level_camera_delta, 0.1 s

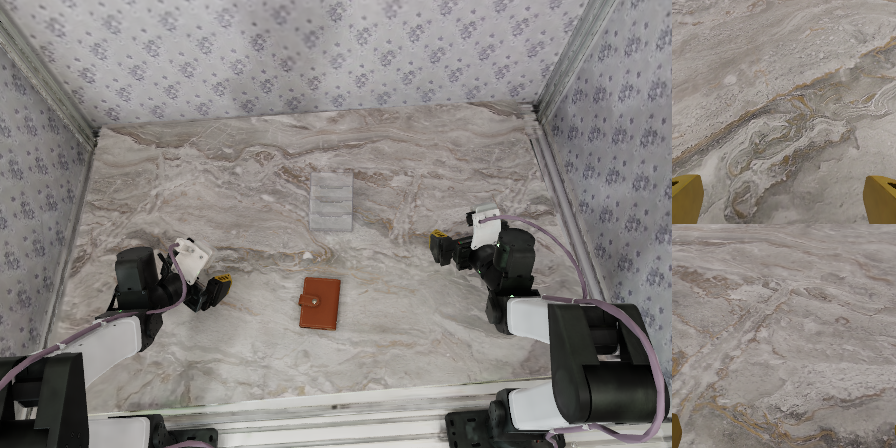R 239 829 427, -27 44 86, 96 5 27, 93. L -267 853 355, 44 61 66, 81 6 -59, 68. Camera 913, -2 88 47, 100 2 0

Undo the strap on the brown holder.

L556487479498546502491
